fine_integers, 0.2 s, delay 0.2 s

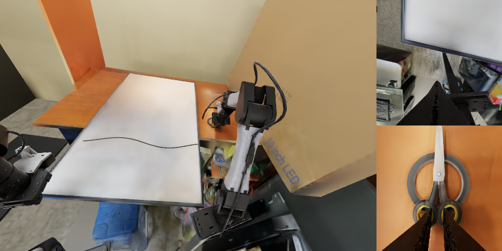R 443 -443 23, 36 -14 -92, -34 -94 1, 18. L 168 282 113, 5 -2 -100, -13 -99 1, 0. Camera -77 15 566, 67 -34 -66, -33 -93 16
44305,-44251,2348,29622,-5094,5894,1821,16847,28213,11346,31189,-2021,839,0

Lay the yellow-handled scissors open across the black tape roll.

44267,-44233,2289,29617,-5121,5882,7257,16818,28196,11339,31183,-2015,831,0
